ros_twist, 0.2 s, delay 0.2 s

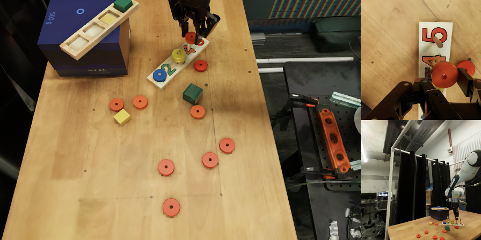R 543 -161 71, 0 0 -100, -81 59 0, 37. Camera 545 335 554, 2 -45 -89, -100 -6 0

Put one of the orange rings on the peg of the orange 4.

twist: {linear: {x: 0.000, y: -0.001, z: -0.004}, angular: {x: 0.00, y: 0.00, z: 0.00}}
gripper: {position: 0.000}
